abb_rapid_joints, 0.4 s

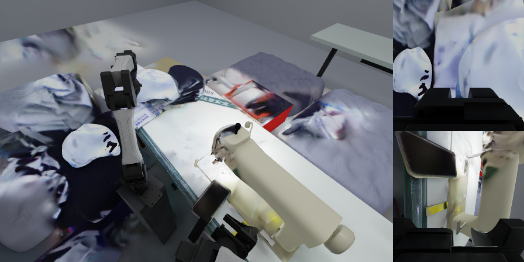R joints 101 116 83 -74 53 25, 72 -71 290, 82 -3 -57, 56 -8 82, 73. L joints 46 129 119 -60 -16 -31, 316 738 279, 3 42 -91, 99 -16 -5, 7. Camera -118 -3 922, 53 38 -76, 60 -80 1
T_ROB_R: MoveAbsJ [100.6,116.2,82.7,-74.5,53.5,25.2], vmax, fine, tool0;
T_ROB_R: g_MoveTo 72.5;
T_ROB_L: MoveAbsJ [46.5,129.0,118.6,-59.5,-15.7,-30.6], vmax, fine, tool0;
T_ROB_L: g_MoveTo 7.5;

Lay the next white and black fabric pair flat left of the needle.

T_ROB_R: g_MoveTo 74.0;
T_ROB_L: MoveAbsJ [46.8,125.9,120.4,-59.7,-15.2,-29.8], vmax, fine, tool0;
T_ROB_L: g_MoveTo 0.0;
